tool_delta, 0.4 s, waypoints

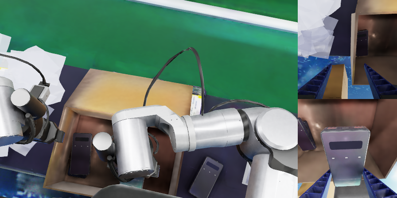R -42 830 -45, -4 98 -18, 98 0 -18, 65. L -288 815 49, -2 100 -7, 98 0 -19, 76. Camera 1042, 0 98 19, 100 0 0

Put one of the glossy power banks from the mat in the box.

R498451528500500500486 L500500500500500500501
